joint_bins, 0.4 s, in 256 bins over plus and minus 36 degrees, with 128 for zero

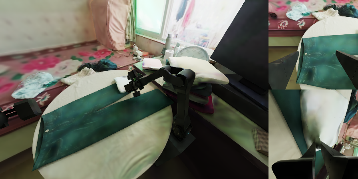R joints 9 110 63 1 12 -79, 483 -262 46, 70 -9 -71, 71 -8 70, 8. L joints 0 71 74 -44 0 0, 356 307 271, 75 0 -66, 0 -100 0, 86. Camera -19 23 561, 61 -38 -69, -53 -85 0

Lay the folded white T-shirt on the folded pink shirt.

128 125 131 142 129 123 0 128 128 128 128 128 128 255
